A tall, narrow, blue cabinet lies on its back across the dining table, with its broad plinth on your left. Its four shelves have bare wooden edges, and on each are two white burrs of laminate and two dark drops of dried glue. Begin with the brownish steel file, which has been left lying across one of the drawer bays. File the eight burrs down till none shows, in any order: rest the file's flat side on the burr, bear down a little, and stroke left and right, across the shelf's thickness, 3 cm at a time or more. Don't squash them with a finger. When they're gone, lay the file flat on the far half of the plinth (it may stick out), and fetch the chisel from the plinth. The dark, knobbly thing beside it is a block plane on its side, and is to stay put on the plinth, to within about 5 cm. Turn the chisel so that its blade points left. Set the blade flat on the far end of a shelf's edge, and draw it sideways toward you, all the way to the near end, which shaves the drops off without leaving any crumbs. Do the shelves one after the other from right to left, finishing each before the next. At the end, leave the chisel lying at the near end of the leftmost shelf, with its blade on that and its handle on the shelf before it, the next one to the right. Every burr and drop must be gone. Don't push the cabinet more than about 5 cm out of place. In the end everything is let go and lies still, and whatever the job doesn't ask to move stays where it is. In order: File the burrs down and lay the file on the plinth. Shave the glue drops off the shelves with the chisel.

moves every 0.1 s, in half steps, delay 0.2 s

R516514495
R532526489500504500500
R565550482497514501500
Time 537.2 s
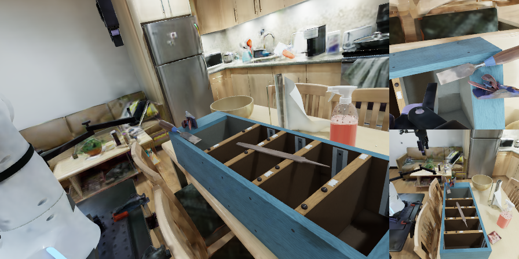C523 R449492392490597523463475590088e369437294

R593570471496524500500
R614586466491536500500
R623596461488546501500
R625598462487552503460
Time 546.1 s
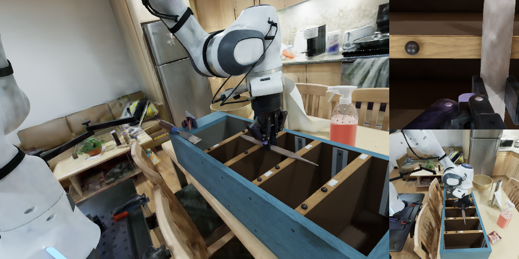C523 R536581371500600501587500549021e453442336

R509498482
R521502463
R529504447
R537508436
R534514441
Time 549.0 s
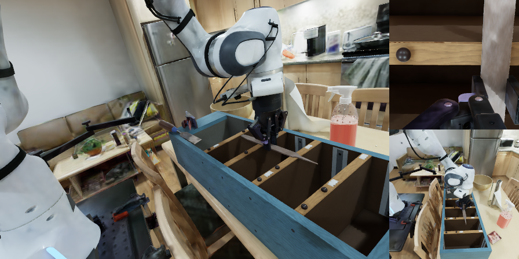C523 R537582372500600500587500549021e454443337

R517522448
R516522454
R515526463
R513526466
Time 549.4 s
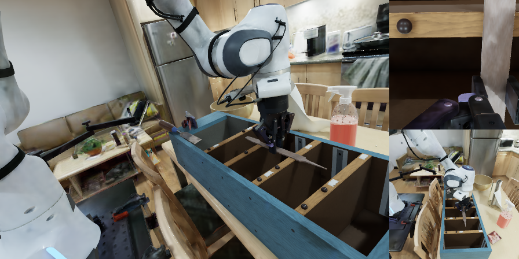C523 R540582366500600500588500548022e454443336

R514530467
R515532465e522516496
R518534460
R516536463
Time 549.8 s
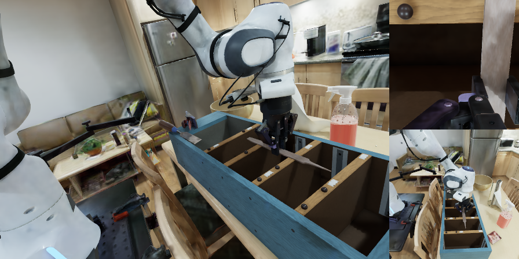C523 R540582364500600500588500548021e455443335

R513536471
R510540476
R509538478
R509538478
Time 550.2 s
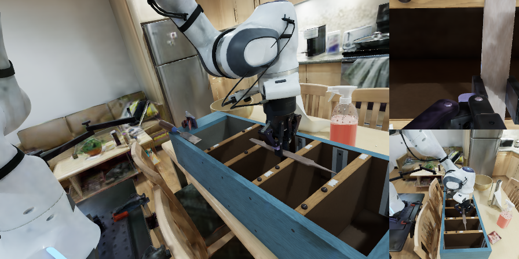C523 R541582362500600501588500548022e455443335

R500500500500500500490
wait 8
R501480498
R501460498
R520444492500494500490
R539436486500486500490
R575448471500476500490
R608466460500466500490
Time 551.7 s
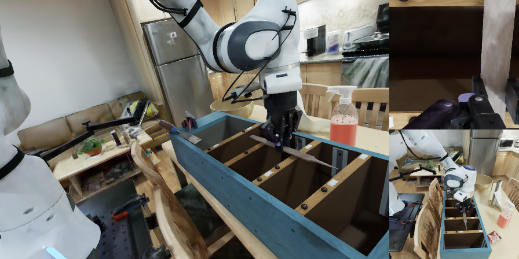C523 R543578363499600500588501548021e454442334

R617494456500464500490
R618522457500466500490
R590550469500474500490
R563566482500480500490
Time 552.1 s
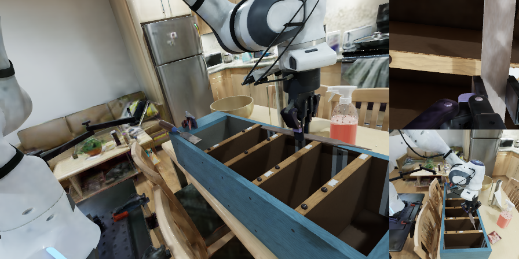C523 R555570358500600500580500560021e457444333

R538564495500486500490
R525554499500490500490
R522534500501494498490
R521520497500494496490
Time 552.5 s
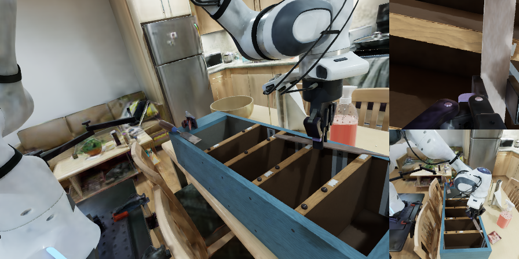C523 R562579355498600500575502566021e464451333

R521510495500494496490
R518506496500494496490
R516506495500496496490
R514508494500496496490
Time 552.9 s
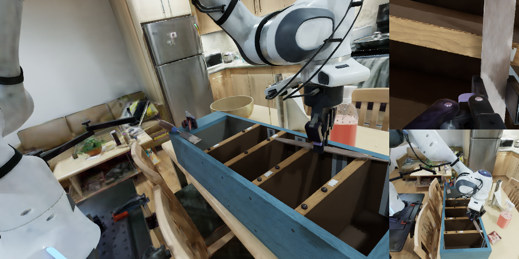C523 R563580356498600500575502566021e466453333

R513510493500496496490
R510508494
R507506495
R504502500
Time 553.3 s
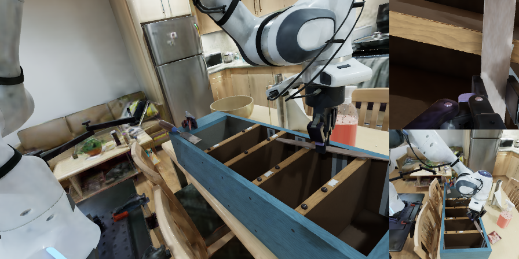C523 R564581355499600500574501567021e466453333

hold
hold
hold
hold
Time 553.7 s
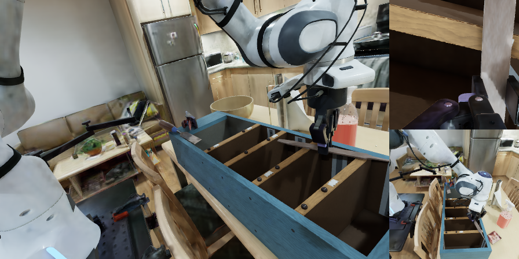C523 R565581355500600500573500568021e467454332

hold
R510500485
R521502468
R532506454
R537508445
R532512449
R526516457
R500516491
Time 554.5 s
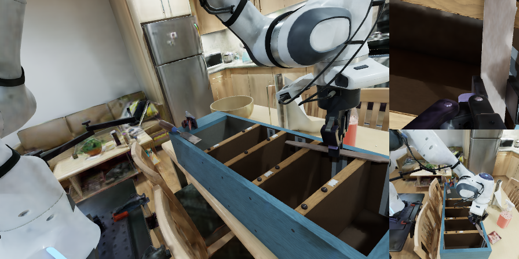C523 R570581349501600500574499568022e468455331

R476516521
R458516544499500506490
R445516560
R441512560
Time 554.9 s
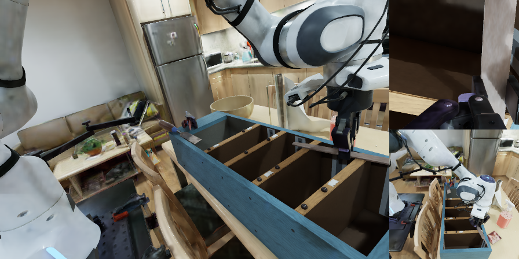C523 R572582347502600500573498568022e469457330

R435510561499502506490e477478528
R449512539499502506490
R470514501497504505490
R496512460498506504490
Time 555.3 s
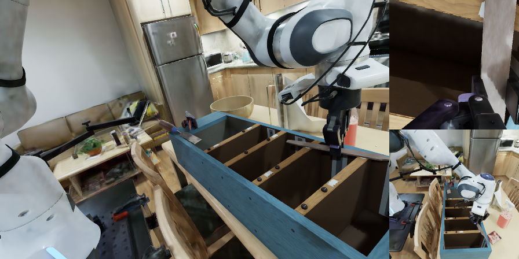C523 R570582353502600501572498569022e469456331

R510510440498506504490
R516504438500504504490
R518506446
R497506485
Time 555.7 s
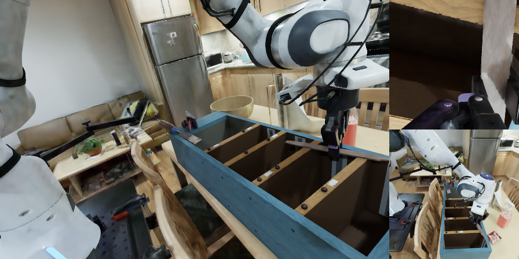C523 R571582349502600499573499568022e469456331

R474506520
R455510549502502505490
R443510563502502505490
R440510561502504505490
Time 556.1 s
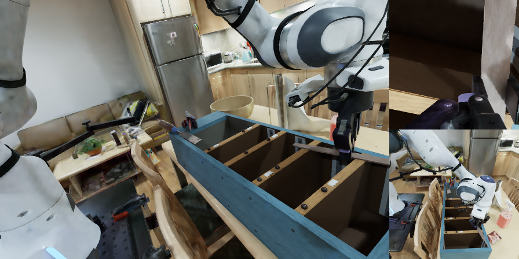C523 R572582347502600500573499569022e470457330

R437510553500504504490
R460510518500504504490
R477512488500506504490
R486510475500506504490
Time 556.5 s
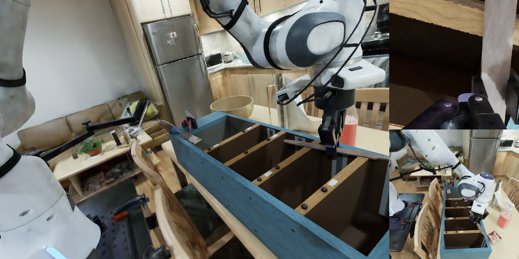C523 R569582355502600500572499570022e469456332

R494508463500506504490
R501506458500506504490
R503506459500504504490
R505508464
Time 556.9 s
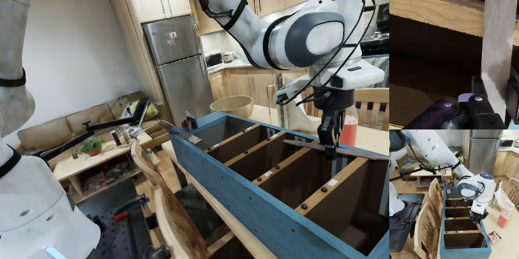C523 R569582353502600499572499569022e468456332

R505508473
R504512479
R503512481
R504510479
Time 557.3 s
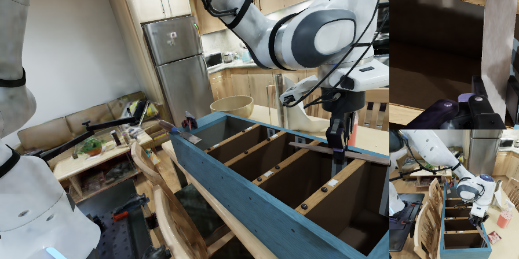C523 R571582348502600499573499568022e469457331

R505510478502502505490
R501512480502502505490
R497514485501502507490
R493510492501500507490
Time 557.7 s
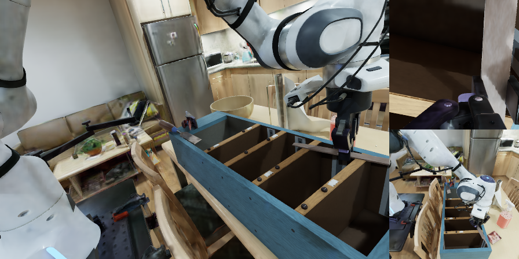C523 R573582346503600499573499568022e470457330

R491512495501500507490
R491512495501500507490
R500500500500500500490
hold
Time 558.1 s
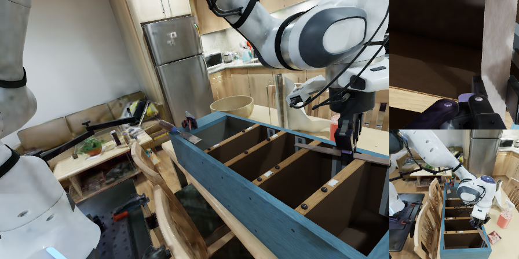C523 R573582346503600499573499568022e470458330

hold
hold
hold
hold
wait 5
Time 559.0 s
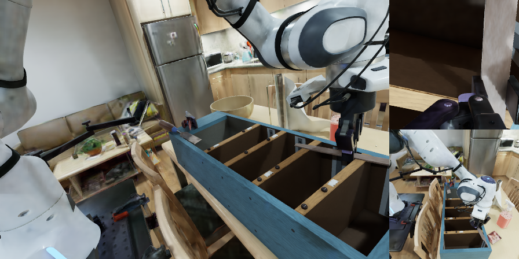C523 R573582345503600499573499568022e470458330

hold
R499484502
R499470502
R479460501500504500490
R458454499502508501490
R418456494501516503490
R381460491500524504490
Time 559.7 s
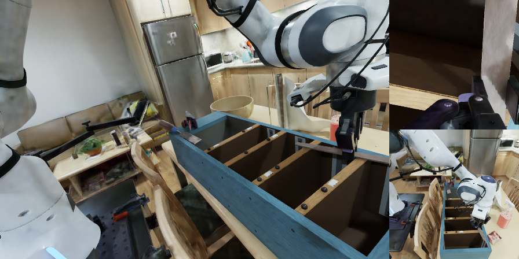C523 R574581346503600499573498568022e469457330

R360468489500530504490
R351472489501532503490
R363478491502528501490
R378482489502524501490
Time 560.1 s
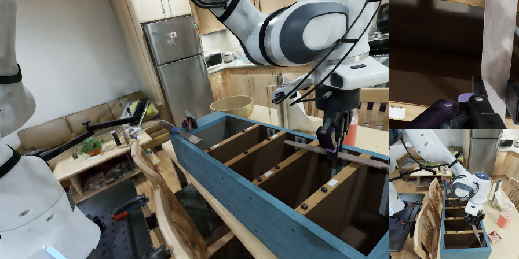C523 R562579345500600500580500561022e464450330

R405492492500518500490
R427500494501514498490
R450506497501510498490
R466508501501506498490
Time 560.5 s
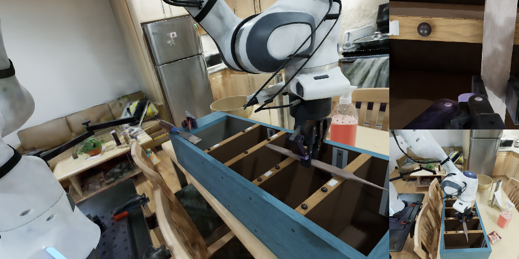C523 R549580344499600500585501553022e457444330

R475500501
R477496502
R477496502
R479494503
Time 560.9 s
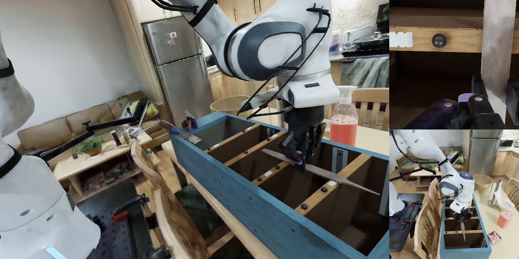C523 R546582344500600501586500551022e456443329

R479494503
R479494503
R483494503
R490494502
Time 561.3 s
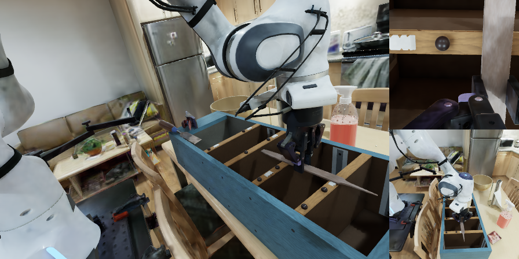C523 R545582343500600501586500550022e456442329

R497494501
R504494502
R506494501
R506496501
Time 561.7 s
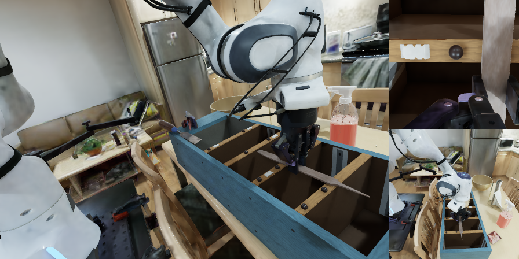C523 R542582344499600501587500549022e454441329

R506498501
R505498498
R505500498
R505500498
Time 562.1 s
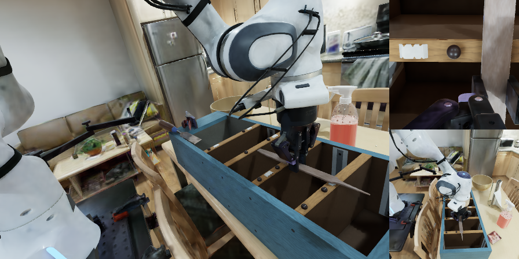C523 R543581344500600501587500550022e454441329

R505500498
R505500498
R505500498
R504500497
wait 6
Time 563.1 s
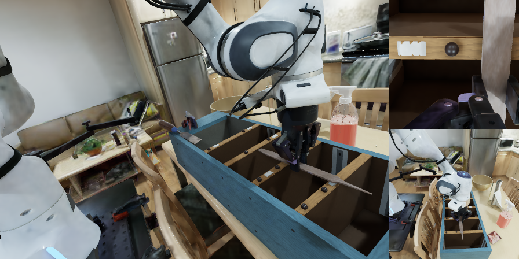C523 R543581344500600501587500550022e454441329

R511502483
R520506465
R530510450
R533514440
R531518448
R526520457
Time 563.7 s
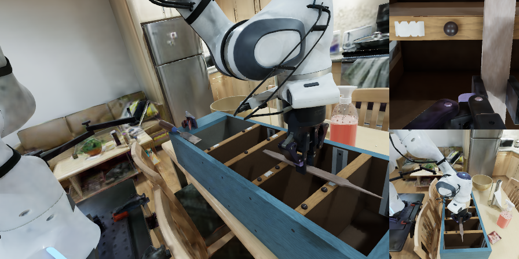C523 R546581339501600501588499548022e455442328

R504520497
R485520530
R469520556
R458524570
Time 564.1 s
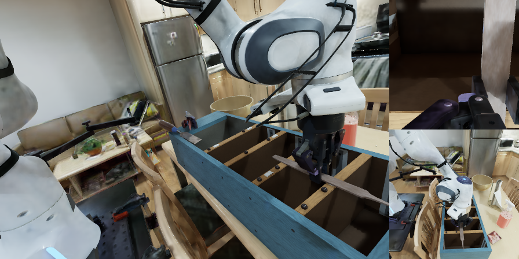C523 R549582334501600501588499548022e457443326

R455526567
R453524557
R469524516
R486522479e504504504
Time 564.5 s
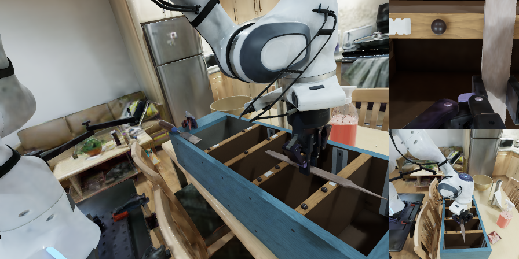C523 R547582343501600501587499550022e457443328

R499524457
R509522437
R516520434
R519520440
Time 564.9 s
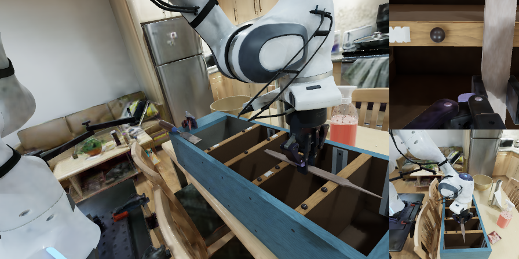C523 R547583340501600500587499549022e457443328

R502520483
R484524523
R468526553
R457524572
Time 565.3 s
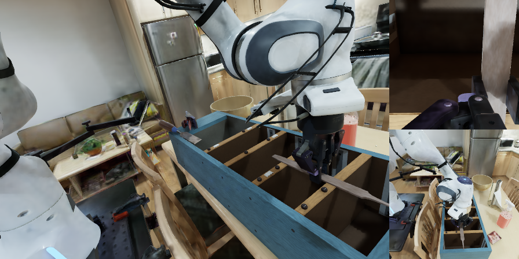C523 R549583334501600500587499549022e457444326

R452524572
R450526564
R467526521
R481518488
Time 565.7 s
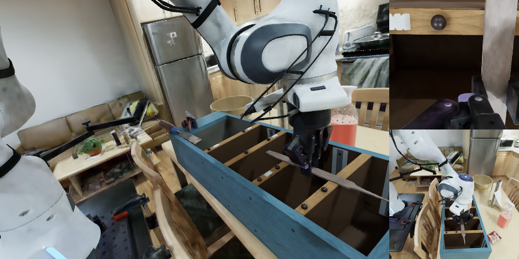C523 R547583341501600500587499550022e457444329

R488520476
R494518463
R499522457
R503522454
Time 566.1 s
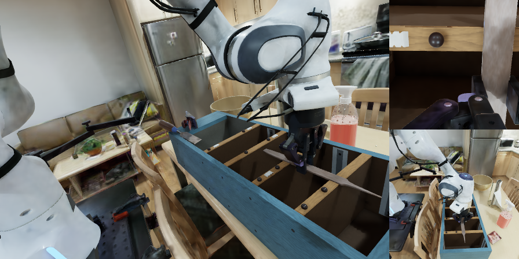C523 R547583342501600500587499550022e457443329

R505522460
R506520467
R506524474
R507522477
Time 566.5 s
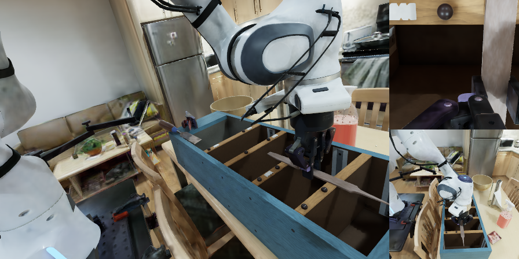C523 R548583337501600500587499549022e457443328

R506520479
R509518478
R507520481
R503520486
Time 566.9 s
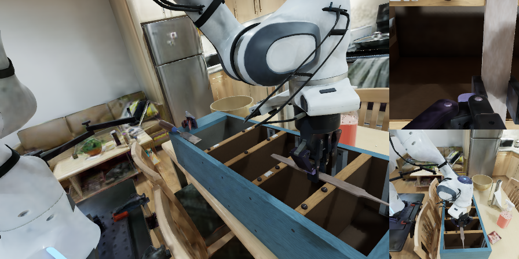C523 R549583334501600500587499549022e458444327

R500522491
R498526495
R498526495
R500500500500500500490
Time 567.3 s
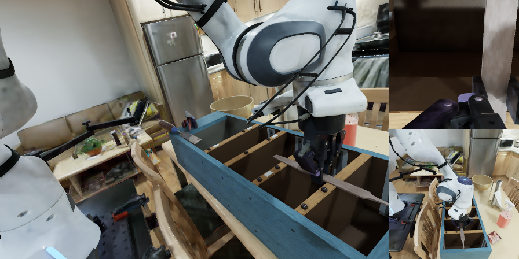C523 R550583333502600500587499549022e458444326

hold
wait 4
R500500504
R498500504
hold
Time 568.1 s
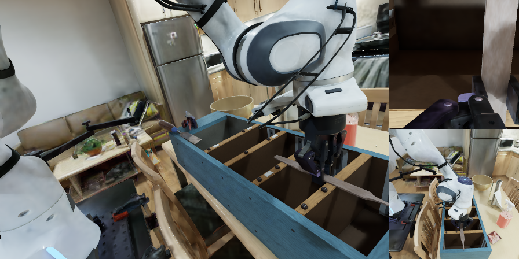C523 R550583333502600499587499549022e458444327

hold
hold
hold
hold
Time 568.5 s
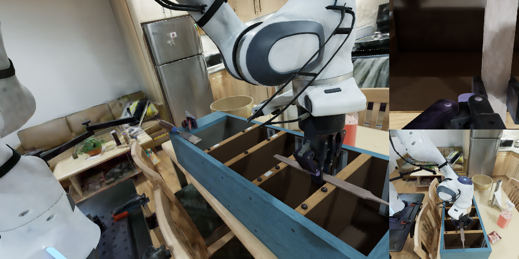C523 R550583333502600500587499549022e458444327

hold
R500482500
R500462500
R487446509
R470432519
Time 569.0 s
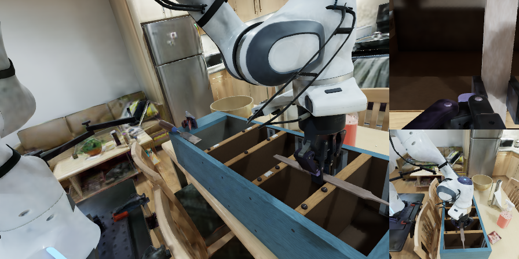C523 R550583333502600500587498549022e457444327

R435440543
R401452562501500503490
R373470577
R359480583500502504490
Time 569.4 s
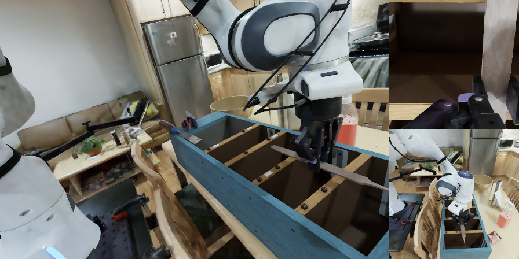C523 R547575338502600501586498550022e452440328

R359484583
R365488580
R387498564
R403508550497502496490
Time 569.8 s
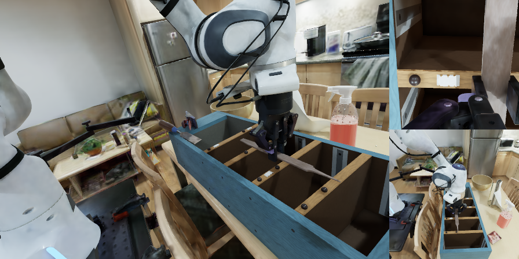C523 R530575350498600501586501551022e444435330

R437522526
R464534509496502494490
R483534498496502494490
R494532495498502495490
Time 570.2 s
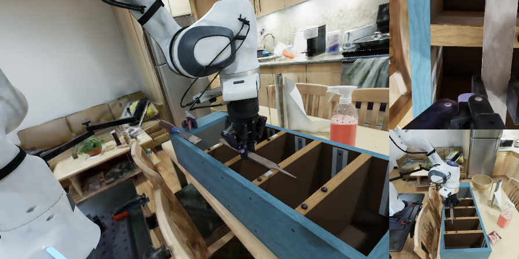C523 R517577359497600502586502551022e439432331

R499524497
R503516499
R503508499
R503504499
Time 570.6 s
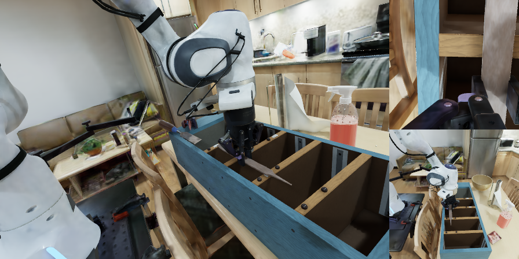C523 R515581359498600501586501551022e440433332

R503502499
R503502499
hold
hold
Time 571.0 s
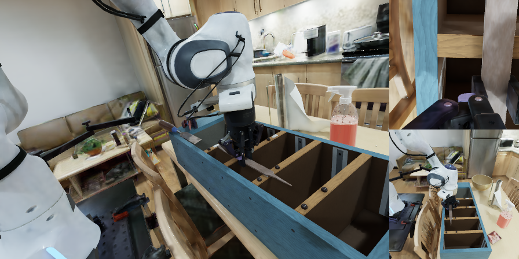C523 R516581359498600501586501551022e440433332

hold
hold
hold
hold
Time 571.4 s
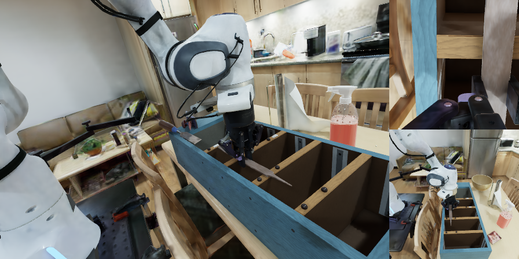C523 R516582359500600501587500550022e440433332

R511500483
R522500466
R530502450
R536506442
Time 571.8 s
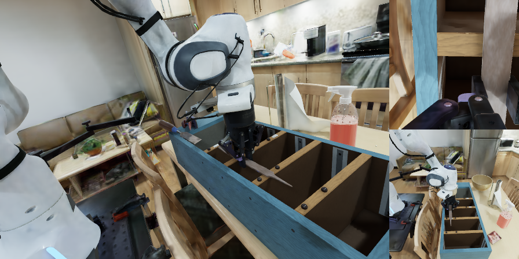C523 R516582357500600501587500549022e441433331

R538508447
R535512457
R515512497
R496512529
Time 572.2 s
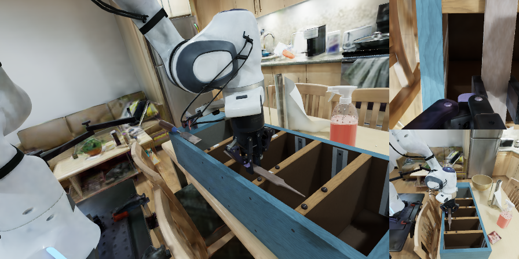C523 R520582349500600501588500548022e442433329

R481512555
R468512571
R466514568
R467512557
